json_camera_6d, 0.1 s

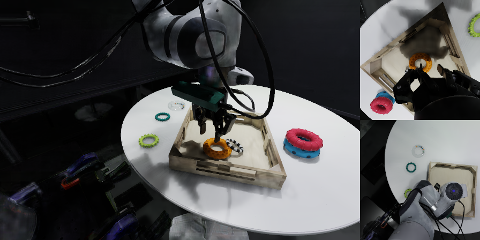R 91 46 524, 0 86 52, -68 -38 62, 53. Camera 361, 0 -85 -52
{"arm": {"position": [0.091, 0.046, 0.524], "rotation": [-0.729, 0.354, -0.586, -0.685, -0.376, 0.625], "gripper": 0.053}}

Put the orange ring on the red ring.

{"arm": {"position": [0.093, 0.069, 0.541], "rotation": [-0.727, 0.357, -0.586, -0.686, -0.376, 0.623], "gripper": 0.053}}
